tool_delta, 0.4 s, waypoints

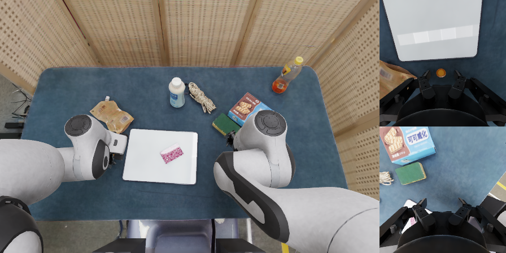R 190 744 172, 1 100 1, 52 0 -86, 85. L -287 850 199, -1 100 0, -12 0 -99, 66. Camera 877, 3 93 36, 100 -3 0

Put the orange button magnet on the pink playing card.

R500501498500499500501 L498495507501501501501
